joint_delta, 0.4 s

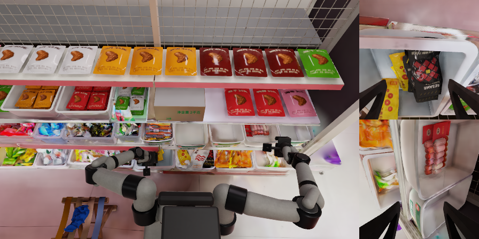R joints -67 100 -77 -94 -1 -16 -23, 383 -508 414, 62 0 -79, 79 0 62, 59. L joints -54 58 -84 -98 -69 -23 -36, 371 230 159, 22 1 -98, -9 100 -1, 84. Camera -156 21 1486, 54 1 -84, 3 -100 1

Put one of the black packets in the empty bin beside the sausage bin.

R500500500500500500500502 L586438543635461516579499
